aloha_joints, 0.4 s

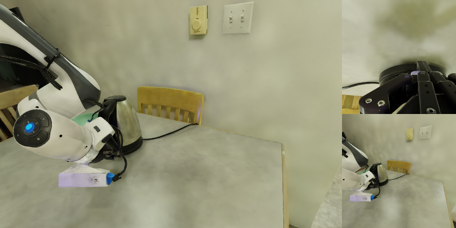R joints 12 29 -14 -128 124 154 -145, 581 -18 37, 58 27 -77, -42 91 1, 1. Camera 278 -465 443, 77 46 -45, 48 -87 -7
[0.201, 0.509, -0.249, -2.230, 2.168, 2.684, -2.525, 0.01]

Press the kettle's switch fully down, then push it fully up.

[0.189, 0.440, -0.260, -2.305, 2.153, 2.675, -2.541, 0.00]
